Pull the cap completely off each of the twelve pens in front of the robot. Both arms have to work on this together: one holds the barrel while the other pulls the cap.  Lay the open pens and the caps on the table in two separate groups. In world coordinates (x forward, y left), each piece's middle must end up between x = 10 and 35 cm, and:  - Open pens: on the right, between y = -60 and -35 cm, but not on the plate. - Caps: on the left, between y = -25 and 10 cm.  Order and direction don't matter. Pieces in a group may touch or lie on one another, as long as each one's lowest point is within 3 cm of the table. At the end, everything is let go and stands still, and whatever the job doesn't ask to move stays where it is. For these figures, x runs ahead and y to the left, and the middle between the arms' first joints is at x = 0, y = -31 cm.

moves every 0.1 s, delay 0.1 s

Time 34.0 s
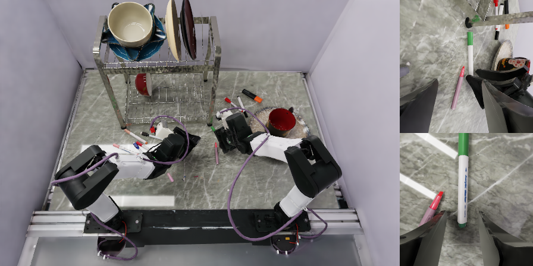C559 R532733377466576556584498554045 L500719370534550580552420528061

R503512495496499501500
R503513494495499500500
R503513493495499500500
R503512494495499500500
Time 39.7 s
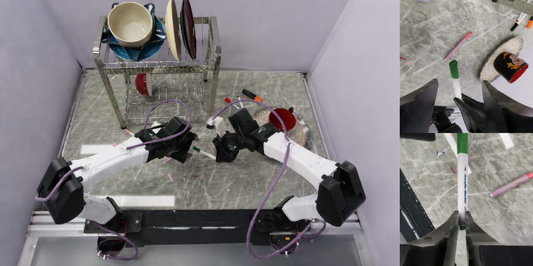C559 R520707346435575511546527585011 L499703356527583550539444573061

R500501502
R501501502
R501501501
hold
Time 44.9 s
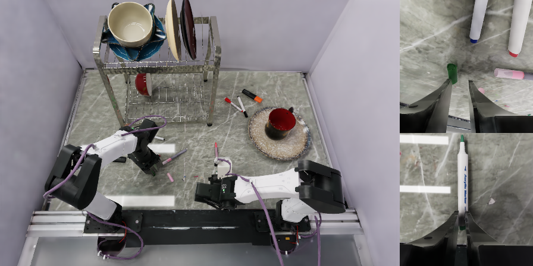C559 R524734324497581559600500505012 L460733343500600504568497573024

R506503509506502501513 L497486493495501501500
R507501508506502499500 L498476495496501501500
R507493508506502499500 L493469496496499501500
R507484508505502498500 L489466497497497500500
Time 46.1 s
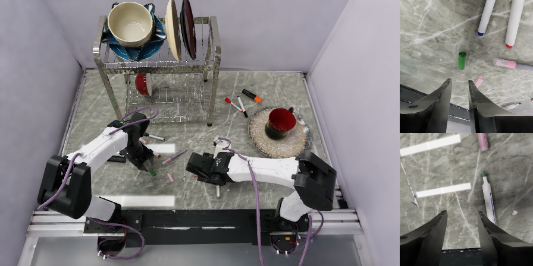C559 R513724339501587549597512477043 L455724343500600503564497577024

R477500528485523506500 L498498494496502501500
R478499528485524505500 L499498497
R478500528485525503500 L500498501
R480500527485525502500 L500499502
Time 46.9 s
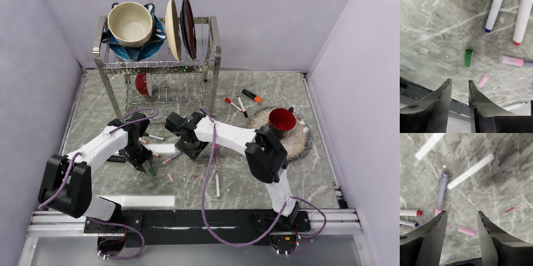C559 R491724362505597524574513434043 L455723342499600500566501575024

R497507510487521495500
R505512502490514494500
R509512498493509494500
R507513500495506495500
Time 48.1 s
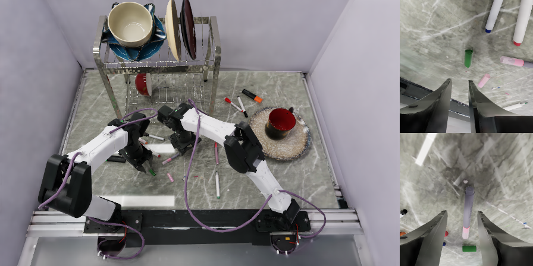C559 R485733367510599512561504421043 L454723342499600500566501575024

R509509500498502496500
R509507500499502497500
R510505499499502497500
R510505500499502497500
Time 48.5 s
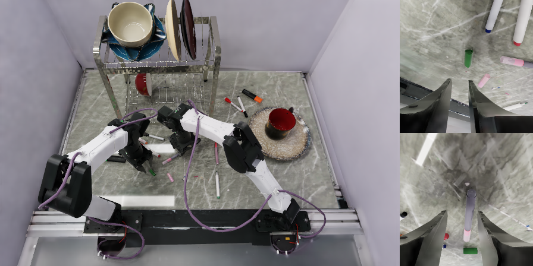C559 R485735367510599512561503421043 L454723342499600500566501575024

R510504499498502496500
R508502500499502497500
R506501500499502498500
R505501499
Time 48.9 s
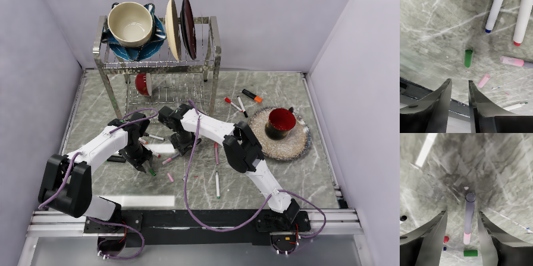C559 R486735368511599512560503420043 L454723342499600500566501575024

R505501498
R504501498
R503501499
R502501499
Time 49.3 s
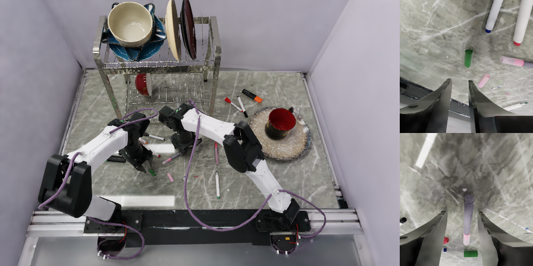C559 R487735367512599511560502420043 L454723342499600500566501575024

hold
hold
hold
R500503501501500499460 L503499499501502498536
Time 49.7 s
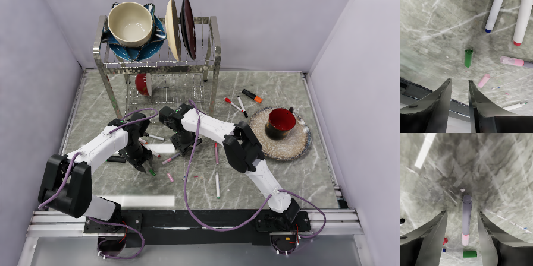C559 R487735367512599510560501420043 L454723342499600500566501575024

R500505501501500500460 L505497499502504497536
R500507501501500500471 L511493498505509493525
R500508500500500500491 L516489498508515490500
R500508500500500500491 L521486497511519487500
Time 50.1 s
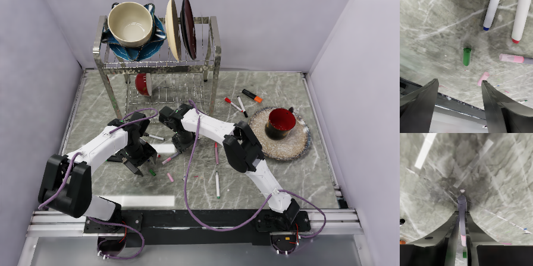C559 R487736367512599511560501420010 L456722342503600502568497573060

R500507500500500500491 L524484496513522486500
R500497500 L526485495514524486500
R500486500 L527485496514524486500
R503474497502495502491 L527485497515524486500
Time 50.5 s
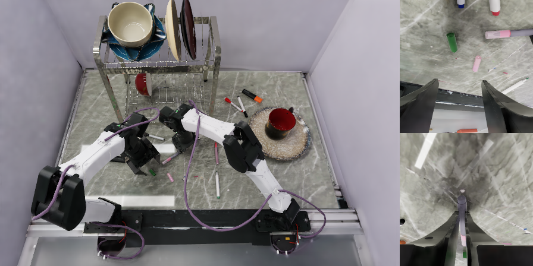C559 R487736367512599510560501420010 L462718341516598511579480558060

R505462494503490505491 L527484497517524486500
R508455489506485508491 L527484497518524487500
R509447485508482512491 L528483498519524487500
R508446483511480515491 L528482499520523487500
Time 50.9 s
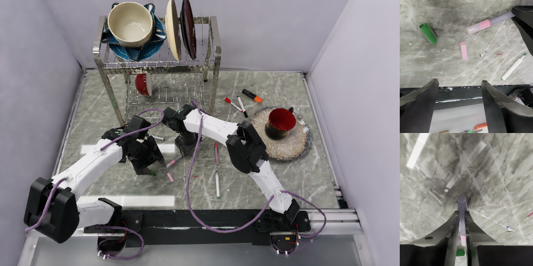C559 R494731362513599510566498425010 L468714339530593520585464537060

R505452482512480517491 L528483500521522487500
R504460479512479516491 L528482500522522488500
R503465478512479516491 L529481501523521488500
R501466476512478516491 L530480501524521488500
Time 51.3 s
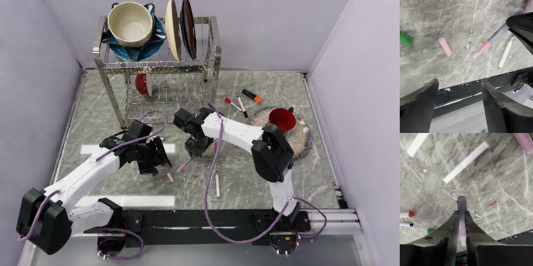C559 R502721355504598517576508436010 L475710338543586528586452514060

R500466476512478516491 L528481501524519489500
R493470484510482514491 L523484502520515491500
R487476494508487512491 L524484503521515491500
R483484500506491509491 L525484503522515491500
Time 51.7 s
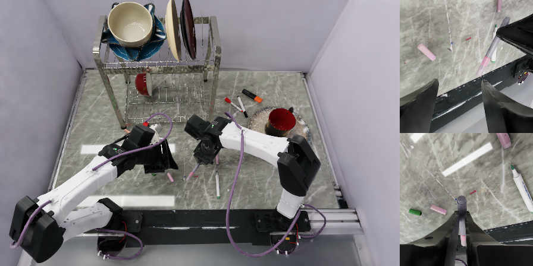C559 R506715348493597524583519448010 L480707338553577534583445494060

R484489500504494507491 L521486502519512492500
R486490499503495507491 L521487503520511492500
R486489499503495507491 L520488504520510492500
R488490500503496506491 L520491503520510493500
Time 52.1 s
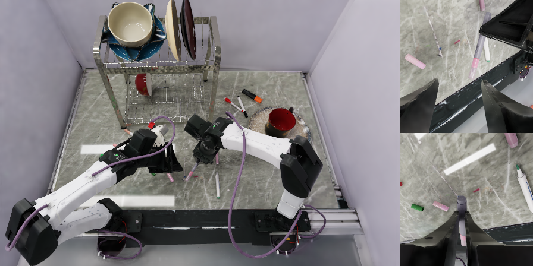C559 R505715348490596525585521451010 L485706336561570537579442478060

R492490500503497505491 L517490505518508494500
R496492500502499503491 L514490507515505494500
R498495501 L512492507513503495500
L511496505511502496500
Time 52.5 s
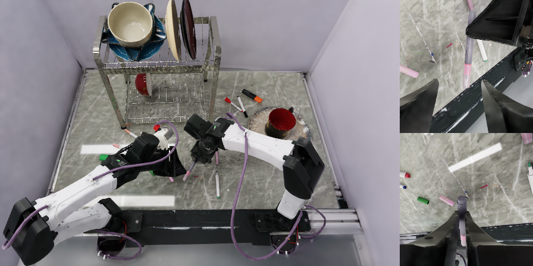C559 R502712348485595527585526454010 L488707336565565538576442469060

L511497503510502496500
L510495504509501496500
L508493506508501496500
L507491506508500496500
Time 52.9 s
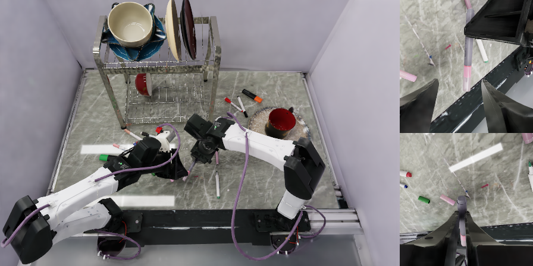C559 R502712348485595527585526454010 L490709335567563539575443466060

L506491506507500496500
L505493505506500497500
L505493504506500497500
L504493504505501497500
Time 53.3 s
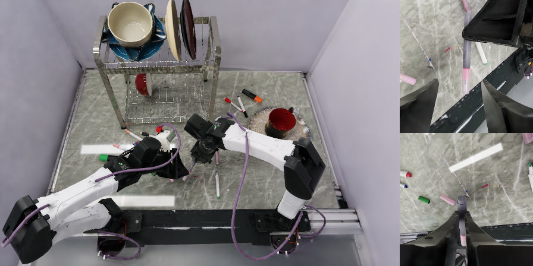C559 R502712348485595527585526454010 L491708336567562541574443465060

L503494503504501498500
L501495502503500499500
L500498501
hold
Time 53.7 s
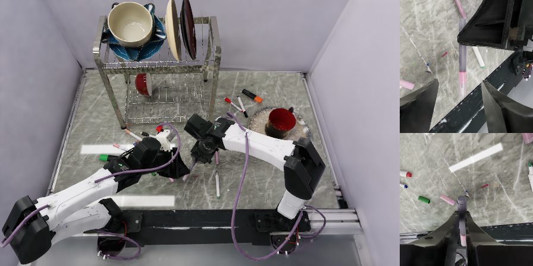C559 R502712348485595527585526454010 L491706337569558543573443462060

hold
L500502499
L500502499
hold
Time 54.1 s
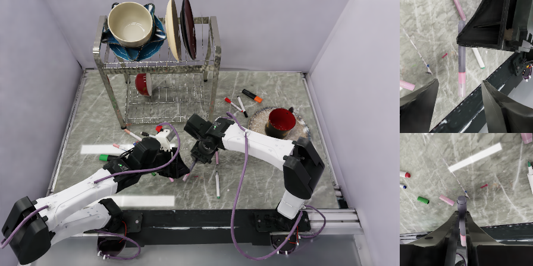C559 R502712348486595527585526454010 L492706337569558544573443462060

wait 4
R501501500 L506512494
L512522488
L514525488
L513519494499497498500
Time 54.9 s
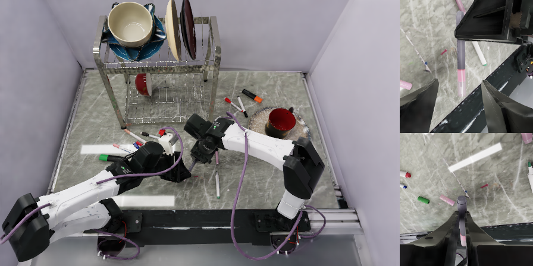C559 R502712348486595527585526454010 L493711333568560541573445459060

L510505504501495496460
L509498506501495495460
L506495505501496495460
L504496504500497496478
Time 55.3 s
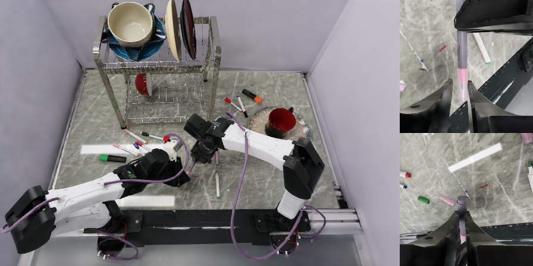C559 R502712348486595527585526454010 L496715332568560542573445459017

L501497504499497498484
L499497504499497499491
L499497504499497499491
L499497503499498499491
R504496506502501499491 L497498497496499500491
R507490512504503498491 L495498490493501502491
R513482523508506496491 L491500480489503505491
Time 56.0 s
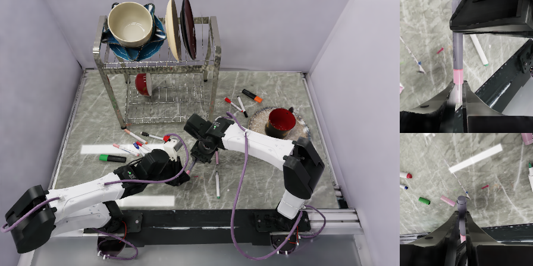C559 R502712348486595527585526453010 L496715332569559542573445459010

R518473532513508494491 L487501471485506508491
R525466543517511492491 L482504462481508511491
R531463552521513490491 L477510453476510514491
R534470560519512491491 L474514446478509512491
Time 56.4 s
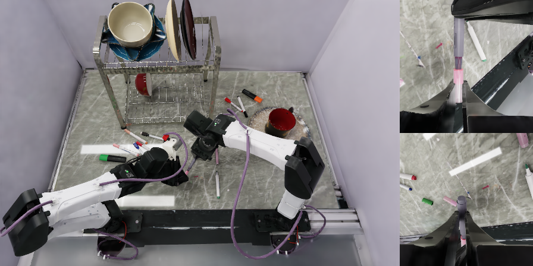C559 R506707355492593535583526450010 L493714327566566535575446461010

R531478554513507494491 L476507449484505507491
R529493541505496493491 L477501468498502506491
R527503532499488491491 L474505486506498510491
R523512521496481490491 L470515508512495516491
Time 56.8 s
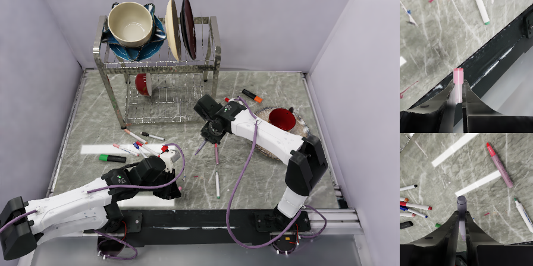C559 R514704367498591542581526448010 L488714316566571526574447458010

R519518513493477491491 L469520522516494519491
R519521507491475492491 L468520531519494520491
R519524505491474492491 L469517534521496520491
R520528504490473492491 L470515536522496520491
